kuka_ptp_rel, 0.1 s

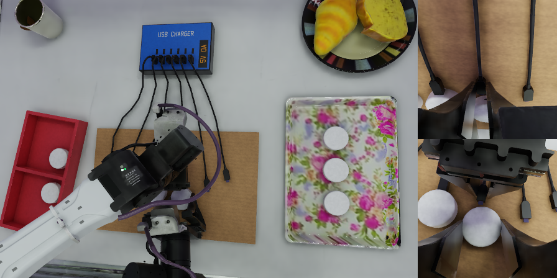R joints 70 104 35 30 54 32, 241 -14 24, 91 15 -39, 18 -98 2, 48. L joints -47 126 98 -55 -11 -47, 295 -7 21, 21 3 -98, 1 -100 -3, 11. Camera 300 -206 705, 11 19 -98, 2 -98 -19

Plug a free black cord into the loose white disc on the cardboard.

R: PTP_REL {A1 0.04, A2 -0.03, A3 -0.05, A4 0.02, A5 0.03, A6 0.03}
R: GRIP(35.8)
L: GRIP(0.0)
